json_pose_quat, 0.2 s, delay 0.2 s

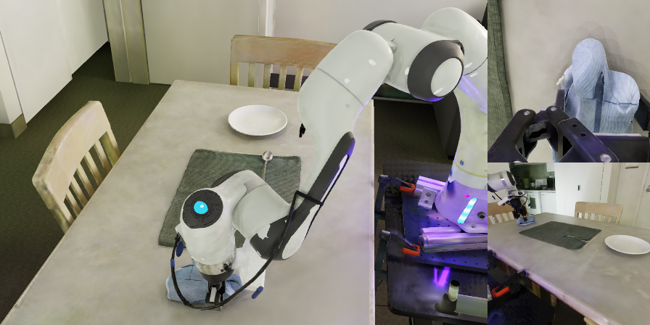R 546 373 23, 1 -35 -94, -5 94 -35, 69. Camera 349 1113 892, 16 -80 -57, -98 -21 1
{"arm": {"position": [0.546, 0.373, 0.023], "rotation": [0.001, 0.025, -0.984, 0.178], "gripper": 0.069}}

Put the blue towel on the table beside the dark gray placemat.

{"arm": {"position": [0.547, 0.373, 0.028], "rotation": [-0.006, 0.028, -0.984, 0.177], "gripper": 0.088}}
